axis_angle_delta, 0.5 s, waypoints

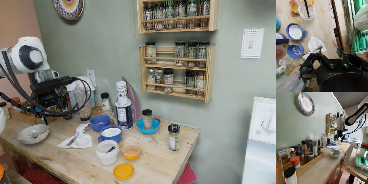R 306 97 157, -3 -16 -99, -96 29 -1, 64. Camera -81 -607 528, 77 53 -35, 54 -84 -7

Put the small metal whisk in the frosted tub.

position: -2.8 7.9 -0.5; rotation: 0.98 -0.19 0.05 7.3; gripper: 6.4
